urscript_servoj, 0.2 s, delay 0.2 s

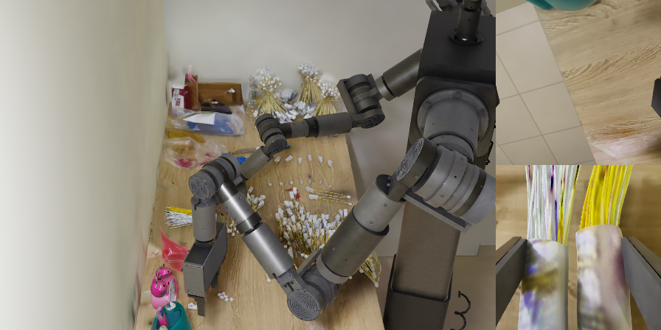R joints 139 -97 -134 -53 13 53 22, 619 -2 53, 64 25 -72, 36 -93 -1, 46. L joints -115 -86 105 -110 -13 134 -20, 447 430 186, -2 2 -100, -1 -100 -2, 80. Camera 37 1524 1361, 23 -78 -58, -96 -28 0
servoj([2.4203, -1.6929, -2.3328, -0.9235, 0.2231, 0.9284, 0.3821]) # right
rq_move(109) # right
servoj([-2.0087, -1.5047, 1.8298, -1.9218, -0.2202, 2.3437, -0.3523]) # left
rq_move(0) # left

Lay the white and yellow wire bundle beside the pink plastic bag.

servoj([2.4292, -1.7039, -2.3341, -0.8869, 0.2208, 0.9113, 0.3852]) # right
rq_move(147) # right
